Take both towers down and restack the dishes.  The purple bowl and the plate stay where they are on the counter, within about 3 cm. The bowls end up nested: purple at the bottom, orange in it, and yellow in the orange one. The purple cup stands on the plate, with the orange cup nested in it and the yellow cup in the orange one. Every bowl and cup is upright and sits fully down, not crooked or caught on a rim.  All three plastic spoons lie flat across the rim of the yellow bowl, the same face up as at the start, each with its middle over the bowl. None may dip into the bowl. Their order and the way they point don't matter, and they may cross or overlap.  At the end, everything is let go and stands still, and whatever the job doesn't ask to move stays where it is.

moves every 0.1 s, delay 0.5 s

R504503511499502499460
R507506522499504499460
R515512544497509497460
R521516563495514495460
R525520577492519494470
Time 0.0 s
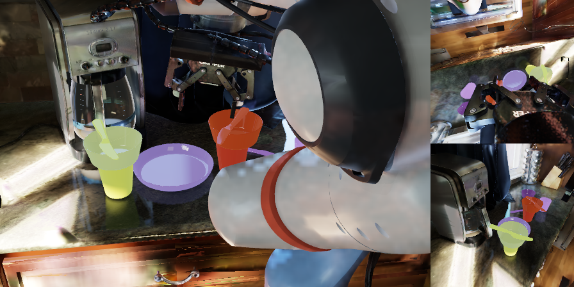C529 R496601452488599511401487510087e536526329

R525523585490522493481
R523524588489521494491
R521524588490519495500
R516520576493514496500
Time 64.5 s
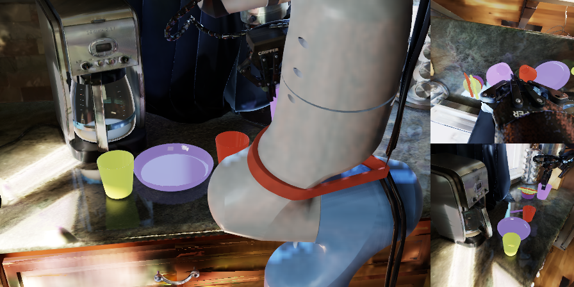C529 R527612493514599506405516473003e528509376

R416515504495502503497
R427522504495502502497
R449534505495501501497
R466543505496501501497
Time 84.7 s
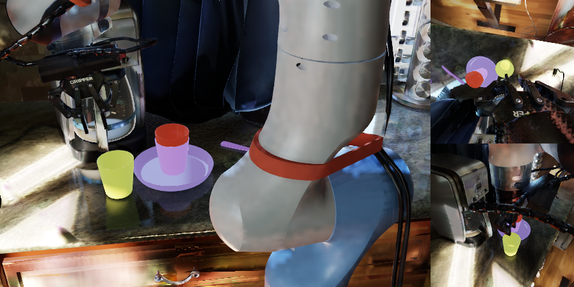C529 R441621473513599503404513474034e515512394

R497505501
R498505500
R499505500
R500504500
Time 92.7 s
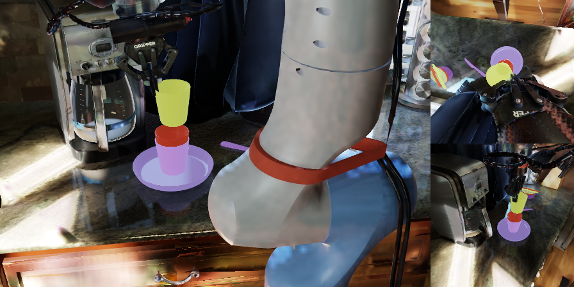C529 R469609493513599504404514477003e521511392

R497500501
R497498500
R498498500
hold
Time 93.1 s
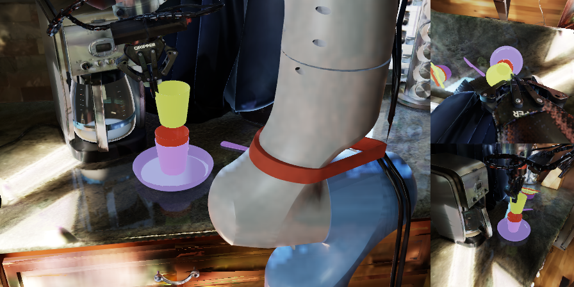C529 R468610494513599504404513474003e521511392

hold
hold
hold
R500509499499500498497
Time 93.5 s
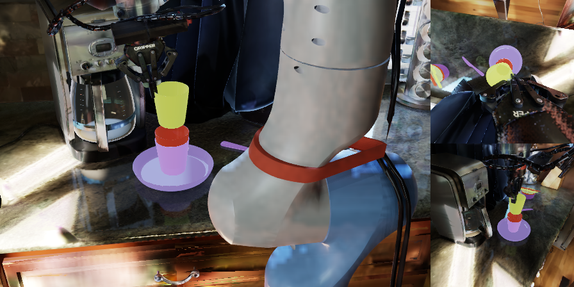C529 R468610494512599504404512474003e520511393

R500517499
R500530499499500497497
R501539501499500497497
R502543502501501497497
R504543502502501497497
R504536501502502497497
R504528500503502497497
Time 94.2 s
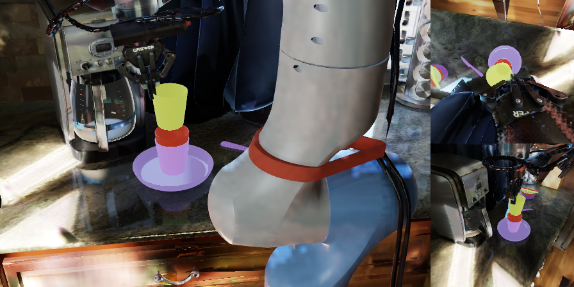C529 R467612494512599502404512473003e520512395

R504521500503502497497
R505517500503502497497
R505512499503502497497
R505507499504502497497
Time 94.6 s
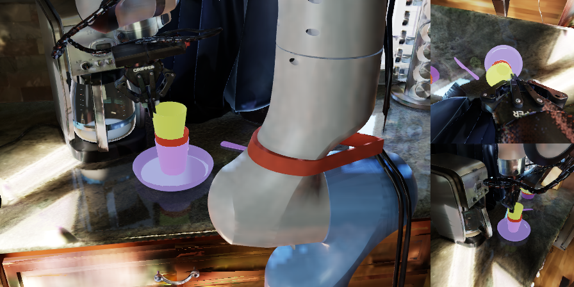C529 R466624494512599500405511472003e519513400

R504504500504502497497
R504503500504502497497
R504503499503502497497
R504503499503502498497
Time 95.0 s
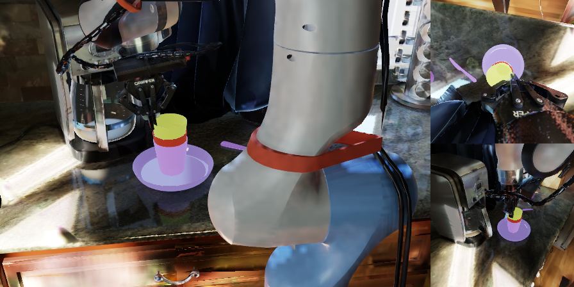C529 R466630494512599499405511471003e519514403

R503502498503502498497
R502501498
R502499498
R502498498
